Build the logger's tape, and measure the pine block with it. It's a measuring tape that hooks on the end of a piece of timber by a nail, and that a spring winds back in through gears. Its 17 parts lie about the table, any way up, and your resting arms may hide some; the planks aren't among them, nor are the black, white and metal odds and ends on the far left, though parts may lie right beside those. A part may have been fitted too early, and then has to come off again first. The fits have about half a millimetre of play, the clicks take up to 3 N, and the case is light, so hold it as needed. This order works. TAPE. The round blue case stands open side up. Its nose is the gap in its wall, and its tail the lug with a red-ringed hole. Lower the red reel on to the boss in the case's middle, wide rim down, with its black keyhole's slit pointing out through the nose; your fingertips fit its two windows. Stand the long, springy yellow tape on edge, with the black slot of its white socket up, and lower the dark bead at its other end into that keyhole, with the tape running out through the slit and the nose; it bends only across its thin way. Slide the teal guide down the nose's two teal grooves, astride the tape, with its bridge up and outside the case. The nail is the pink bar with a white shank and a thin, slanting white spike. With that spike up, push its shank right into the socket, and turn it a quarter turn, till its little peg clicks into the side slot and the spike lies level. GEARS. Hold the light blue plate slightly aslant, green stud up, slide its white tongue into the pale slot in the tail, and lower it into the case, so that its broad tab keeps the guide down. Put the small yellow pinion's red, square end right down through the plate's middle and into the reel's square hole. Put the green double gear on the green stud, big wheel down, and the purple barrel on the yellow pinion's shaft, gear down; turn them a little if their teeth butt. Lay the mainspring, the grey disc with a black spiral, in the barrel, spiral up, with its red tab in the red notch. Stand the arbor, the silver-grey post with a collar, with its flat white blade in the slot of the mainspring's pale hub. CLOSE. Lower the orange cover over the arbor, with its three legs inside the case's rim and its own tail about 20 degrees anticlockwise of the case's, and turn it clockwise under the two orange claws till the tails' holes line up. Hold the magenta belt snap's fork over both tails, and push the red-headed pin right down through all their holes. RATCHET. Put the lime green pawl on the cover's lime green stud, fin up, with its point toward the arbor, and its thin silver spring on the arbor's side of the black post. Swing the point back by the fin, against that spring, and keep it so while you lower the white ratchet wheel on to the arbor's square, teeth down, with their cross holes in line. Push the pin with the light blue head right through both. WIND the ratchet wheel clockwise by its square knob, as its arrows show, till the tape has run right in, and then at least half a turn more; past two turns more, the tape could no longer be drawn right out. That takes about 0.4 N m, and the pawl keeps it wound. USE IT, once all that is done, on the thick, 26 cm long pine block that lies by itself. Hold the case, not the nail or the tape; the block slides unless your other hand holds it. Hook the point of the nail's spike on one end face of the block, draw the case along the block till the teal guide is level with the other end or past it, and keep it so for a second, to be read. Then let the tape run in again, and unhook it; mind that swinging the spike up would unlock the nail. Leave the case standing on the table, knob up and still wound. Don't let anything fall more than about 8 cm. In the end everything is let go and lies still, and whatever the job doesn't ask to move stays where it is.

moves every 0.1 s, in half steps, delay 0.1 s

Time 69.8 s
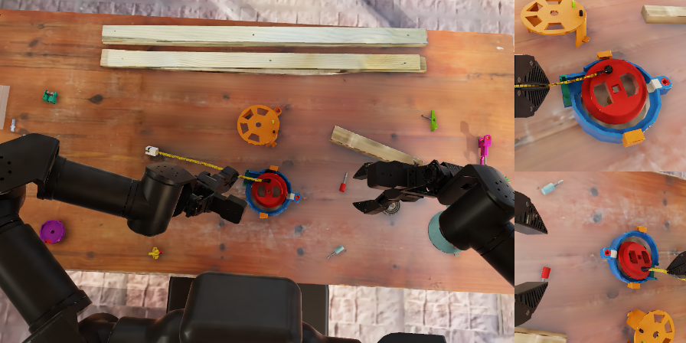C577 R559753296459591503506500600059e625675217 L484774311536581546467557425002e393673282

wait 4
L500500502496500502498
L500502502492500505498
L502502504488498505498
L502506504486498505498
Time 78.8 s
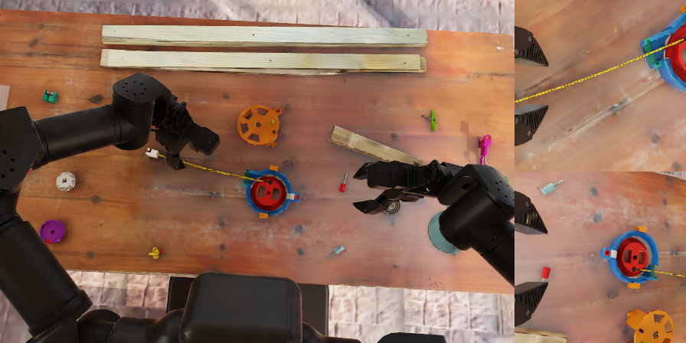C577 R559753296459591503506500600059e625675217 L450772323502600490439493421049e396664283

L378498549507536507500
L376498549507536507500
L376498549511536507500
L376498549512536505500
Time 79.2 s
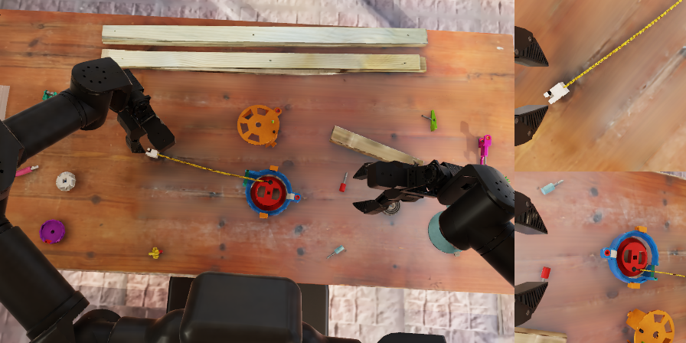C577 R559753296459591503506500600059e625675217 L425772333494600496419493442049e390665280

L376498547514536503500
L378498549516536503500
L375498543518536502500
L377498545520536500500e477514484
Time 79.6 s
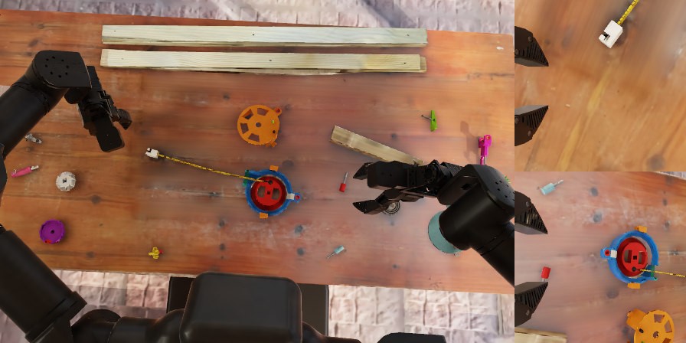C577 R559753296459591503506500600059e625675217 L400772343493599510405497468049e387667277

L379496545520536498500
L386496546522536498500
L385496544524536498500
L385494544526536498500
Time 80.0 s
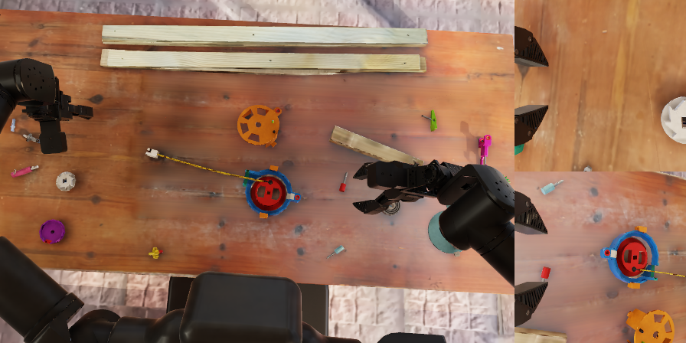C577 R559753296459591503506500600059e625675217 L375772353499596527400500497049e382669274

L395494537524530498500
L404498532522526498500
L432500522514518499500
L450504506508510501500
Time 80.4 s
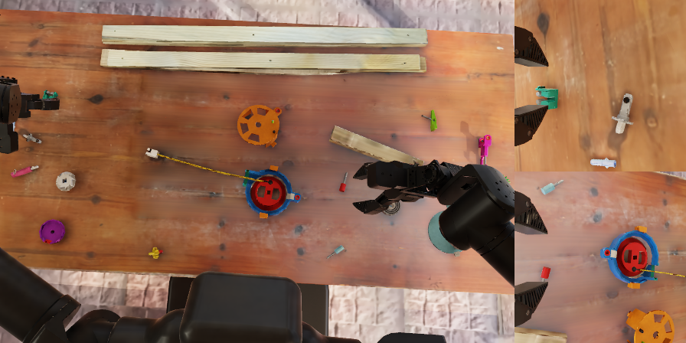C577 R559753296459591503506500600059e625675217 L355771361510590542402501520049e377671269

L476502506504506502500
L488502499
hold
hold
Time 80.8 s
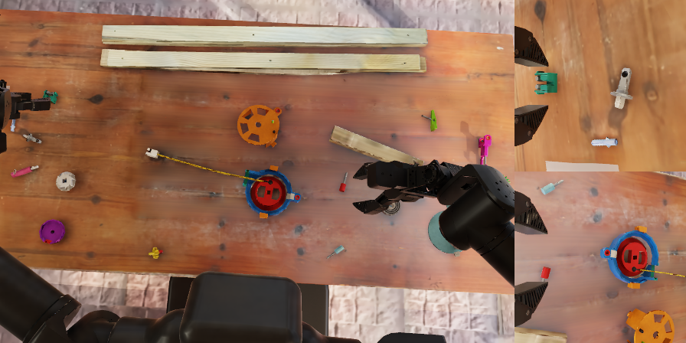C577 R559753296459591503506500600059e625675217 L351771362511589544403501523049e377673269

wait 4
L502506500510500497500
L506512501518500494500
L510522505527500492500
L519526516535500491500
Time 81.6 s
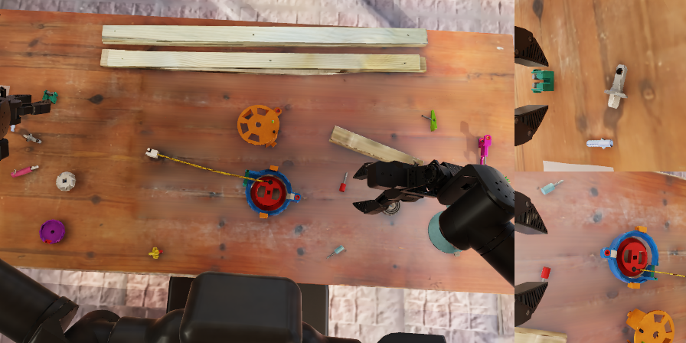C577 R559753296459591503506500600059e625675217 L351773363512584553403500523049e373675264

L515532509520500494500
L513530511
L508512517
L501506508
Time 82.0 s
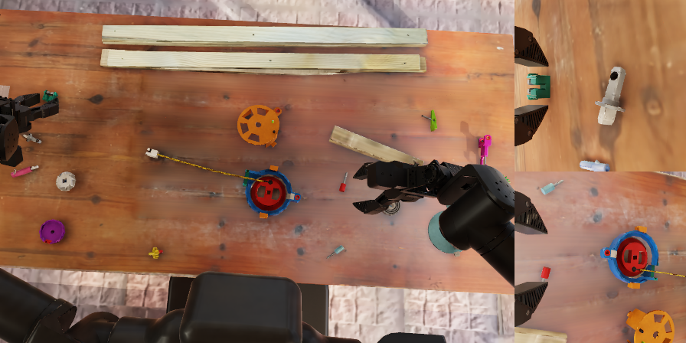C577 R559753296459591503506500600059e625675217 L353779365515577562403500524049e370679260

L498502502502498498460
L502498504502498498460
L502498502500498500460
L502498502500500500471
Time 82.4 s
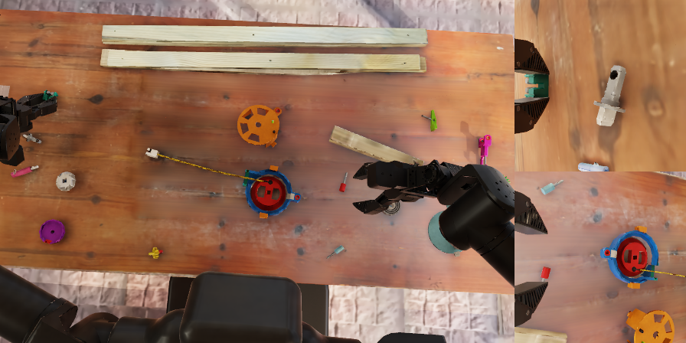C577 R559753296459591503506500600059e625675217 L353779366515577562403500523029e371680261

L502498500500500500471
L500498502500500500471
hold
hold
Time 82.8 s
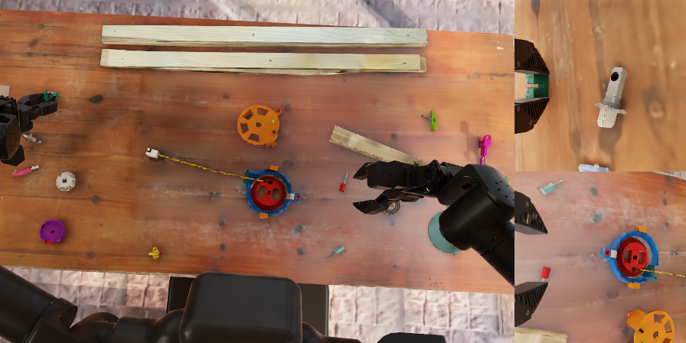C577 R559753296459591503506500600059e625675217 L353779366515577562403500523029e371679261

hold
hold
L502482500
L502464500
L519448486486480501490
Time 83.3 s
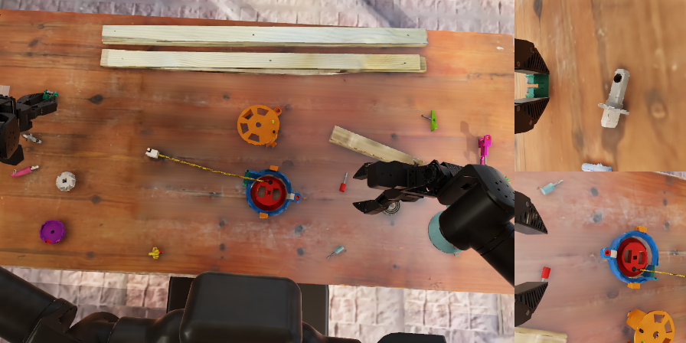C577 R559753296459591503506500600059e625675217 L354776366515577562403500523029e371677261

L538444471472462502490
L566446474467456495490
L564464472465448493490
L550480470465446491490
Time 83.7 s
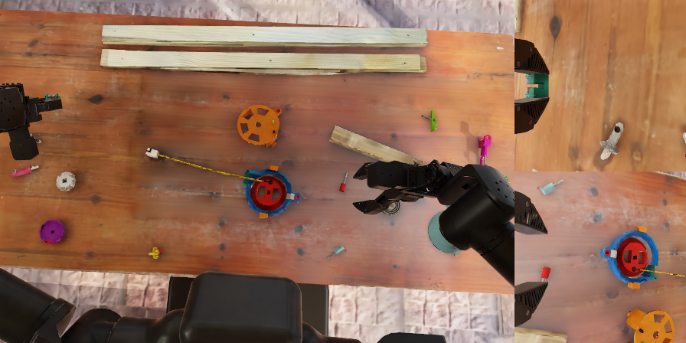C577 R559753296459591503506500600059e625675217 L362769359500589545400503492030e373671264

L543492468467446487490
L535498469467442487490
L535502467467442485490
L533506467470442483490
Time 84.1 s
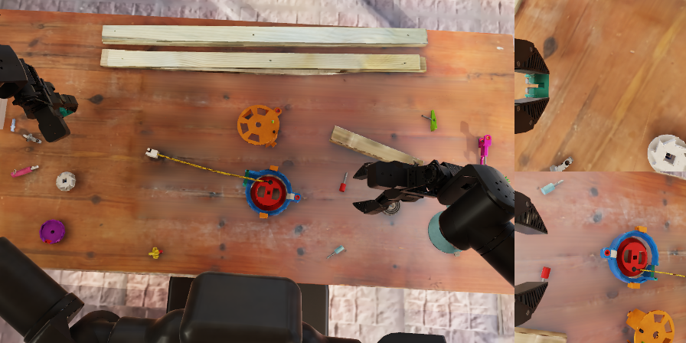C577 R559753296459591503506500600059e625675217 L373766351497598520413507451030e382672274

L531508465470442479490
L537506463471444472490
L537506467475444470490
L541506464479446466490
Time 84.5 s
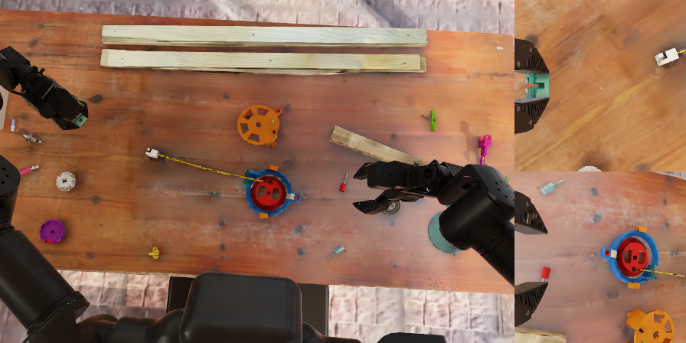C577 R559753296459591503506500600059e625675217 L382766344512599500443507418029e385679277

L545506464481448462490
L547504464482448457490
L547506464486448457490
L547514464488452453490
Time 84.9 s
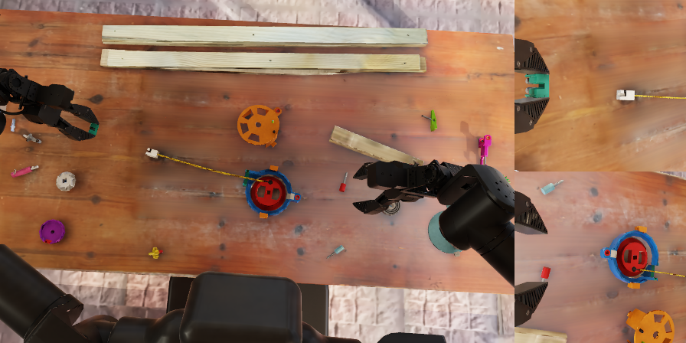C577 R559753296459591503506500600059e625675217 L392767337542591498483506402029e376682268

L549514468491456449490
L538528471496464454490
L529534469500472458490
L516536481500484474490
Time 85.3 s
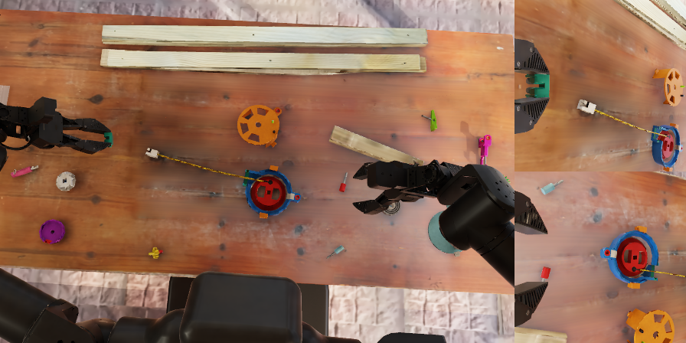C577 R559753296459591503506500600059e625675217 L402770333570570512514503401029e369687258

L501542486497492490490
L502522498
L500510496
hold
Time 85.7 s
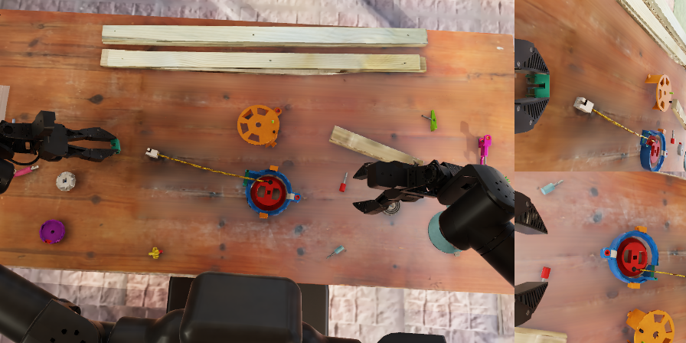C577 R559753296459591503506500600059e625675217 L403776330575564516520501402029e370693257

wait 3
L498504500502500498490
L498508500501500494490
L500510496
L500508496
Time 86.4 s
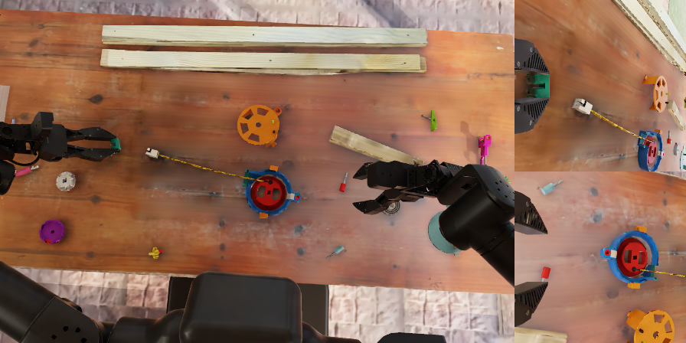C577 R559753296459591503506500600059e625675217 L403776330577562516520501402029e371694258

hold
hold
L500504498
L500506496
L500504498
